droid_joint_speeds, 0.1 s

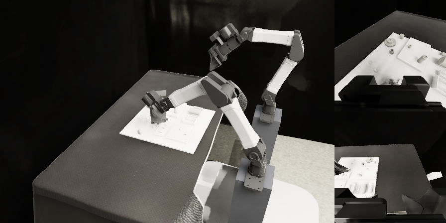R joints 0 72 71 -42 0 1, 331 -251 218, 73 0 -68, -1 -100 -1, 74. L joints -6 127 90 -14 38 36, 512 110 25, 43 -66 -61, -83 -55 2, 22. Camera 22 1153 819, 33 -78 -53, -92 -39 0

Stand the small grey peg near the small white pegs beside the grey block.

[0.00, 0.00, 0.00, 0.00, 0.00, 0.00, 0.00, 0.00, 0.00, -0.01, 0.01, 0.00, 0.00, 0.70]
